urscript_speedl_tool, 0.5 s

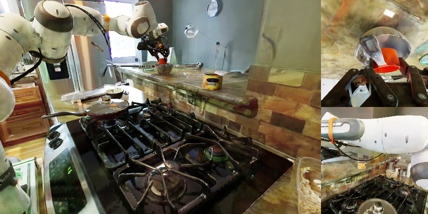R 10 121 1119, 29 83 48, -86 0 51, 52. Camera 384, -1 36 93, 100 2 0

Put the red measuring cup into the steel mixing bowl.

speedl(in_tool([0.006, -0.002, 0.070, 0.00, 0.00, 0.00]), a=5)
rq_move(221)
